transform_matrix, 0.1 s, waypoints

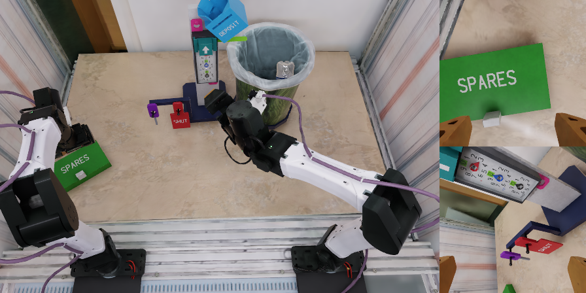R 349 -16 265, 85 37 -37, -13 -52 -84, 86. L 311 416 137, 27 14 -95, 45 -89 -1, 60. Camera -168 -5 967, 49 0 -87, -2 -100 -1
right matrix: 0.502 -0.134 0.854 0.349 -0.768 -0.523 0.369 -0.016 0.398 -0.842 -0.366 0.265; gripper: 0.086
left matrix: 0.852 0.449 0.270 0.311 0.426 -0.894 0.141 0.416 0.304 -0.006 -0.953 0.137; gripper: 0.060

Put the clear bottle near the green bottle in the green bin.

done
